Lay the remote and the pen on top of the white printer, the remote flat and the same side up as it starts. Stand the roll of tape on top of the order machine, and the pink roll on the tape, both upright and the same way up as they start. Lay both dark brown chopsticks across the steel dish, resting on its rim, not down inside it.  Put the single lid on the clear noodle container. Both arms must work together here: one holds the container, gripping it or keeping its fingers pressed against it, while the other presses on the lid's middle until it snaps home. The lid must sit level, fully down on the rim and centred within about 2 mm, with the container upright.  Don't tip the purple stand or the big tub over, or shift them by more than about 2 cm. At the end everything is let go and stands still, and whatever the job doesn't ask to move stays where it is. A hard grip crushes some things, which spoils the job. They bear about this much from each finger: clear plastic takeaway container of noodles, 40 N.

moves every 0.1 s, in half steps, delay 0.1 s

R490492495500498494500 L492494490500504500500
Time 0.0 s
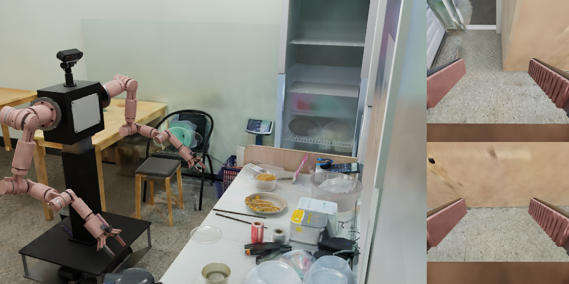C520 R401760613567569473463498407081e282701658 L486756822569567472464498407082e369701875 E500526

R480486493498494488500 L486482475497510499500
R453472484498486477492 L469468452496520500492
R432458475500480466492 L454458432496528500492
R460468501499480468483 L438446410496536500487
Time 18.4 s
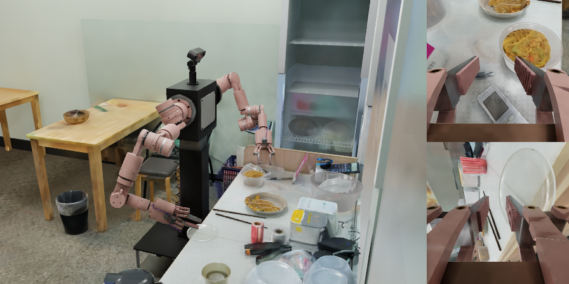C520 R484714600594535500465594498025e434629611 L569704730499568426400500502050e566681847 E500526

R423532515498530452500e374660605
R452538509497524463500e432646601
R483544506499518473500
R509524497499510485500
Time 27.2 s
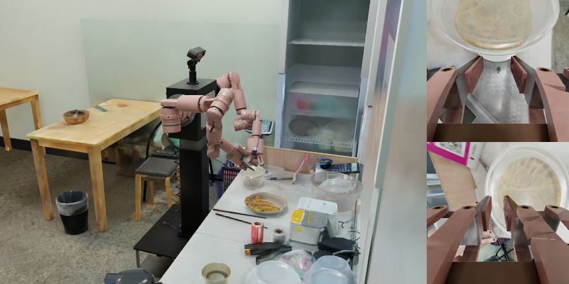C520 R553703717560564548449576461017e504604631 L554719729490579440401500516039e558680838 E500526

R497512499
R499512498e515494518
R500508500e516490520
hold
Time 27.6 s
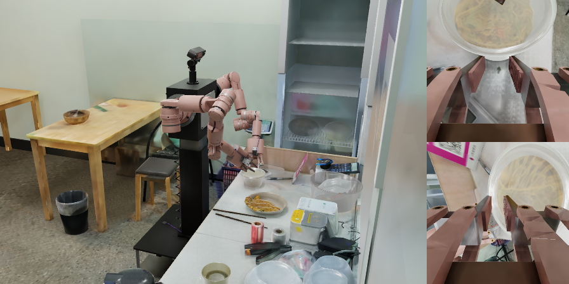C520 R554704717560564548450577461017e506605632 L554719729490579440401500516035e558680838 E500526

hold
hold
R496488495 L502494512500500500505
R494474494 L506490523500502500505
R503450480503492490506 L517470536500498500514
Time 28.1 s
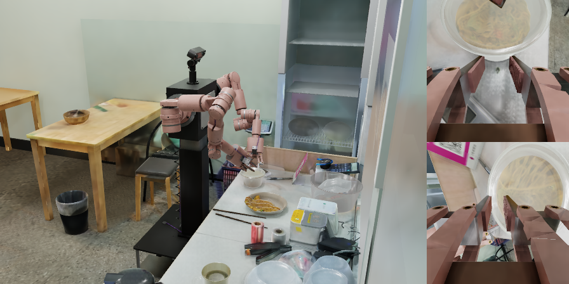C520 R553703717560564548449577460017e504603631 L553717730490579439401500517037e559680838 E500526

R516428467507484483505e397482422 L532452552500494500511
R542444464504476475511e382538409 L550424537497486499506
R541464507508472476509 L568404522497478497500
R534484488500484483506 L539442509499488496500
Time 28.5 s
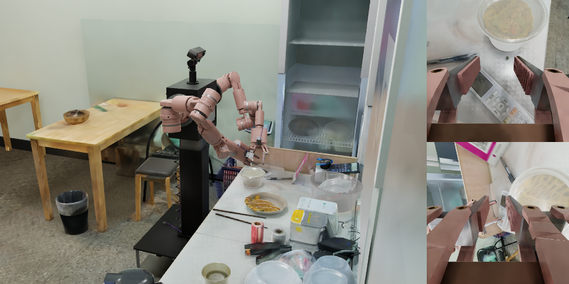C520 R556691715558554561467584457026e487605618 L562705739495579439400500509049e563679841 E500526

R532500452491496488500 L508486499
R516516503489496500500 L535458515500488500500
R519520510475494501500 L535458515500488500500
R521500494474490493500 L511484500
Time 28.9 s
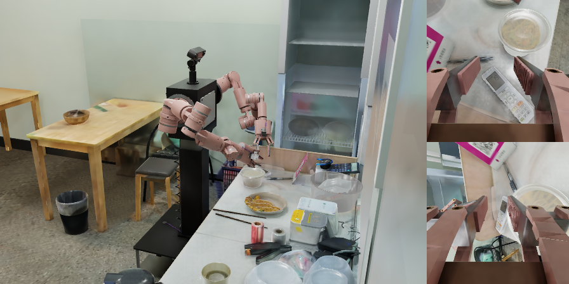C520 R561693712557556561472582450029e483612617 L569695740500578438400502502049e567674838 E500526

R531510510462488495500e601364625 L535458515499488498500
R540536534442482498500 L575430543495478498500
R552540537428478494500e612360772 L591430556490476497500e530482525
R546540543431476498500 L593456575492478501500
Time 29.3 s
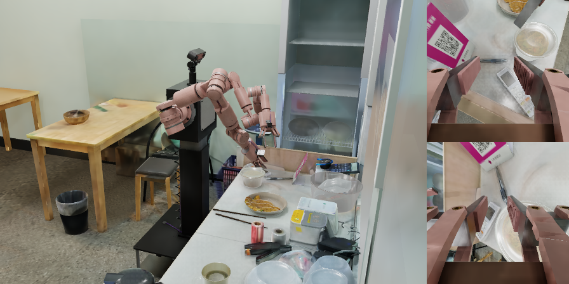C520 R569698715553572544481561423029e504584649 L580684747508577437400503491049e571672839 E500526

R542542544435478498500e529468743 L592470584492480501500
R544538544439480497500e508500721 L593482592492480501500
R538538546442478498500e498530682 L593486592491482499500e514514574
R528528535459484498500e499532615 L581490581492482501500e509510567
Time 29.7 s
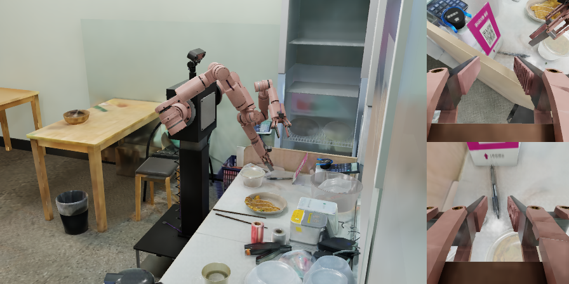C520 R578707724549586513496517402029e510578696 L600677765518572433403501476049e577673850 E500526

R517518524476492498500 L568492571492484503500e504506558
R510508511489494500500 L547496549496490501500e499502539
R501504504e509500501 L530498530498494501500e496500525
L513500512e492498513
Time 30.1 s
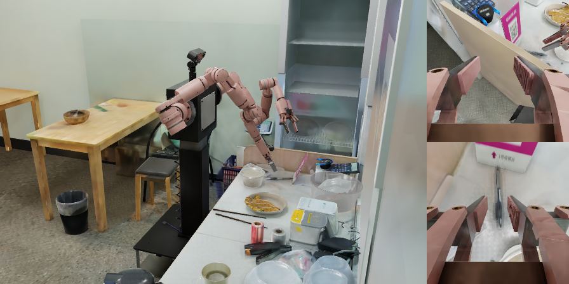C520 R582710728549587502503501400029e509583711 L613676779524570432406499466049e580675860 E500526

L503502503e492498507
Le491498505
Le491498503
R506514500
R513528500498498501500
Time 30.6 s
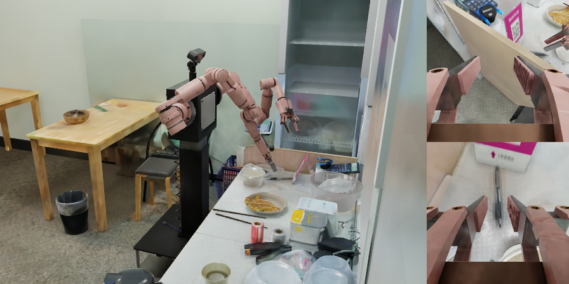C520 R582710728549587502502501400029e510584711 L614675780524570432406499466049e580675861 E500526

R517542500498494501500
R522552501500494500500
R517546500501496502500
R513538500499496503500e527536480
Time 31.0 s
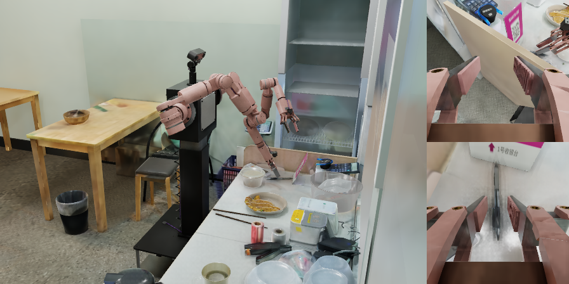C520 R586719728549587503505501400029e514591710 L614675780524570432406499466049e580675861 E500526

R508520499
R503506501
hold
hold
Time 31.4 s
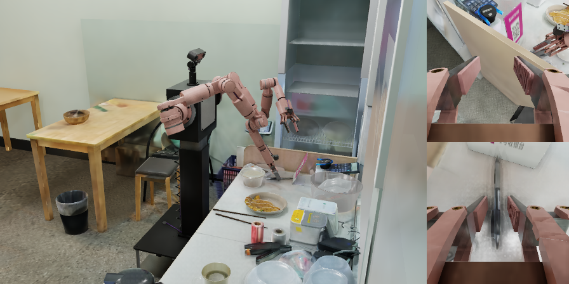C520 R588723728548587503507500400029e517595708 L614675780524570432406499466049e580675861 E500526

hold
R500500500500500500495
R500500500500500500495
R500502500500500500490
R500502500500500500490
R500500500500500500490
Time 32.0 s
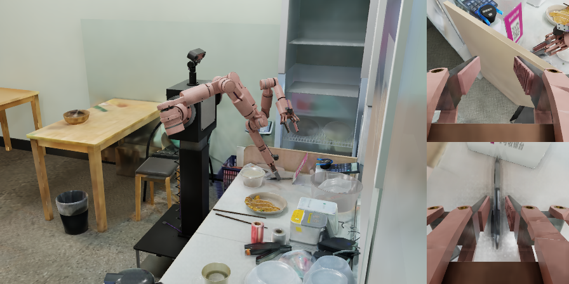C520 R588723728548587503507500400020e517595708 L614675780524570432406499466049e580675861 E500526

R500500500500500500491
R500502500500500500493
R498502501500500500495
R500500500500500500495
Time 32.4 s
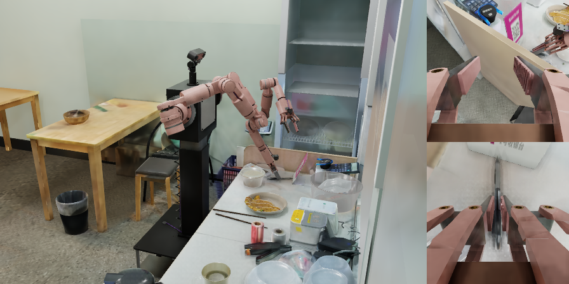C520 R588723728548587503507500400009e517595708 L614675780524570432406499466049e580675861 E500526

R500500500500500500495
R500502500500500500495
R497486499500500500505
R494470500
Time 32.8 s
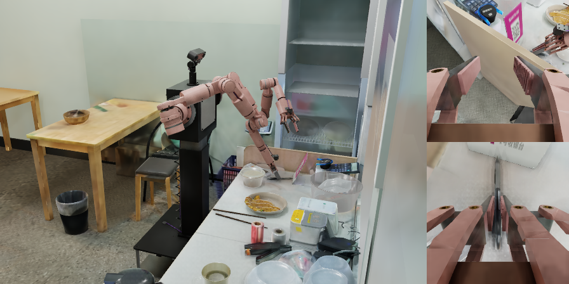C520 R588722728548587503507500400009e517593707 L614675780524570432406499466049e580675861 E500526

R489438500
R485414499
R494406477501502497500
R496408455501504497500
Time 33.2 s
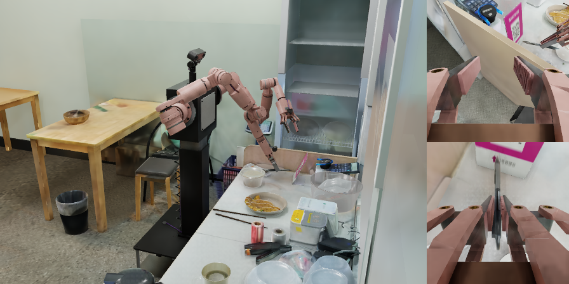C520 R585708727548588503508500400009e512583702 L614676780524570432406499466049e580675861 E500526

R506430417502510499500
R514454386500514500500e490472402
R515464378500516500500
R518466379502516499500
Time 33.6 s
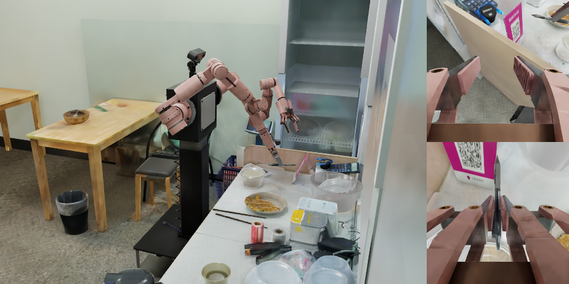C520 R586694707549587499500499400009e508574686 L614676780524570432406499466049e580675861 E500526

R519470376502516499500
R518474374502514499500
R520480372502514499500
R522484373500516500500
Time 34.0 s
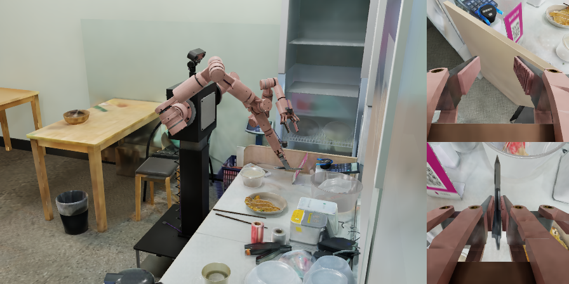C520 R590688680549587495490500401009e505573666 L614676780524570432406499466049e580675861 E500526

R524490372500516500500
R524494372502516499500e489540417
R524500372502516499500e493548422
R527504373502516499500
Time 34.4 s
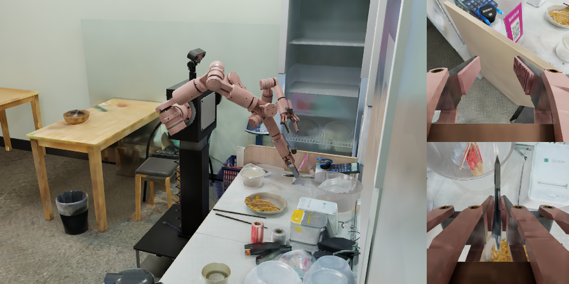C520 R596685652548587489478500402009e502579649 L614676780524570432406499466049e580675861 E500526

R527508373500516500500
R526508372500516500500
R521520386503512501500
R518532402502508499500
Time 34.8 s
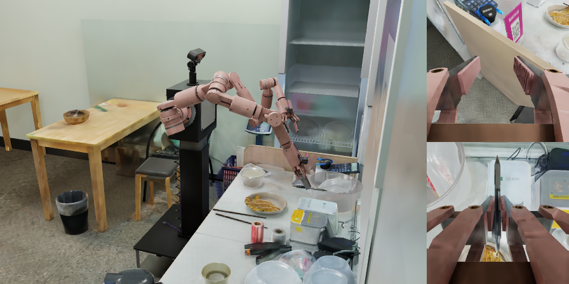C520 R602687624546587484468500405009e503589639 L614676780524570432406499466049e580675861 E500526

R510532435
R502528465
R500518487
R499506496
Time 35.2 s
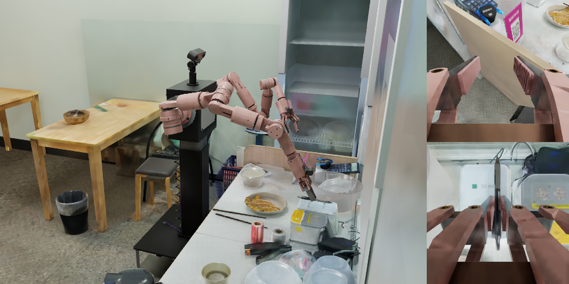C520 R604692612546587483466500406009e505598635 L614676780524570432406499466049e580675861 E500526

hold
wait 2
R503512497
R504522494
R502528495
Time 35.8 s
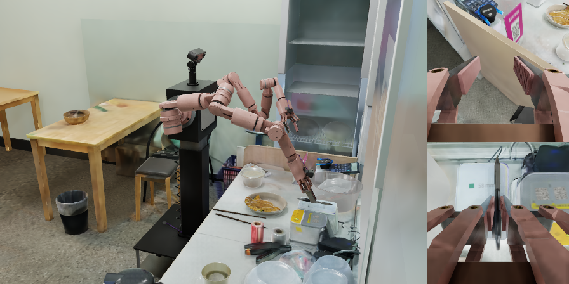C520 R604694611546587483465500406009e506600635 L614676780524570432406499466049e580675861 E500526

R502528495
R501516496501500502514
R499504498501500502514
R500500500500500500510
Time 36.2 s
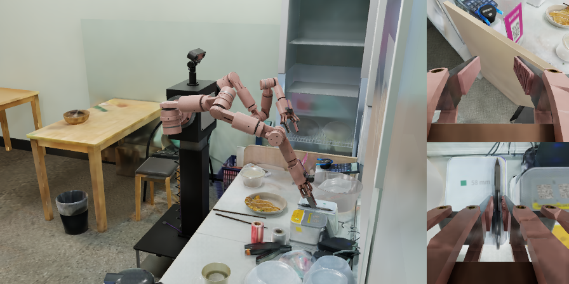C520 R605698610546587483465501406016e507603635 L614676780524570432406499466049e580675861 E500526

hold
hold
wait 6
R499486503
R495472504
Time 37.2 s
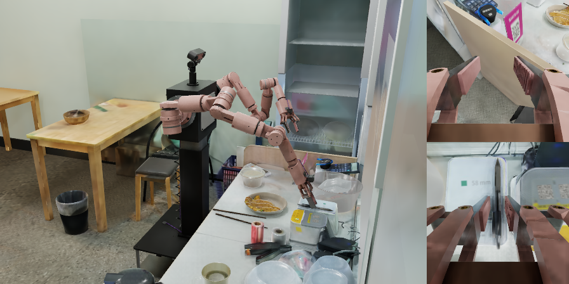C520 R605698610546587484465501406021e506602635 L614676780524570432406499466049e580675861 E500526

R487456528497488499505
R479444554497476499505
R477458589499458496512
R474478618499444496510
